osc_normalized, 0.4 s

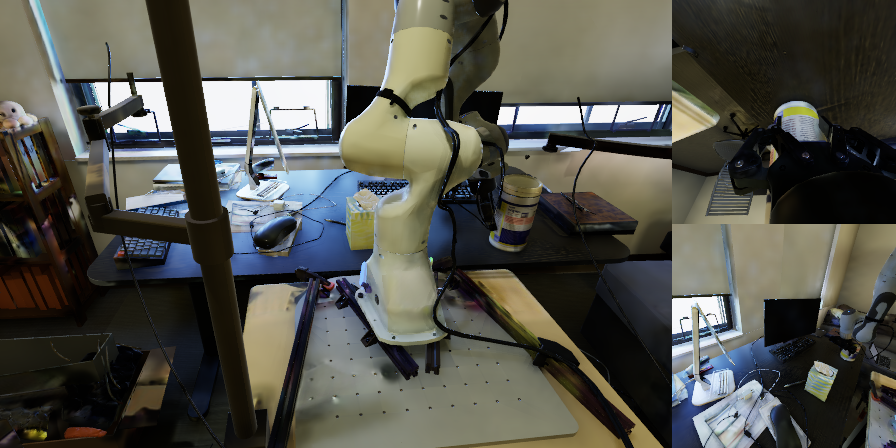R 312 -386 63, -17 -35 -92, 90 -44 0, 67. Camera -666 205 628, 87 -9 -48, -11 -99 0

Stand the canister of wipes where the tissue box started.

[0.001, -0.005, -0.003, 0.000, 0.000, 0.000, -0.54]
